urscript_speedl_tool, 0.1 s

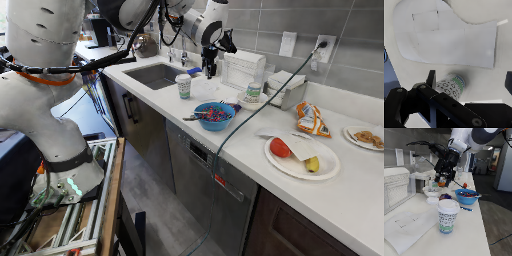R 60 312 948, -10 89 44, 25 45 -86, 88. Camera 470, -3 57 82, 100 5 0

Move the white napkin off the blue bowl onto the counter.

speedl(in_tool([-0.002, -0.001, -0.003, 0.00, 0.00, 0.00]), a=5)
rq_move(1)
